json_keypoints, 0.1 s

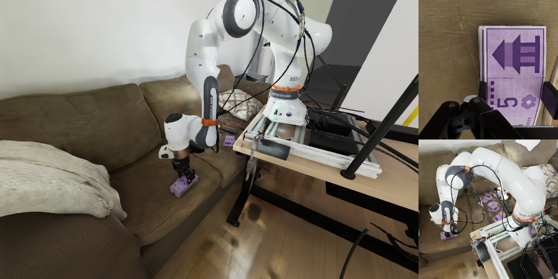R 290 461 209, -3 -1 -100, -99 14 2, 62. Camera -76 812 779, 44 -70 -56, -85 -53 0
{"arm": {"points": [293.5, 462.7, 328.6, 331.0, 455.5, 207.7, 249.9, 466.6, 209.6]}}

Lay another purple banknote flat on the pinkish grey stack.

{"arm": {"points": [295.5, 466.1, 321.6, 315.8, 462.8, 201.5, 274.1, 468.8, 201.6]}}
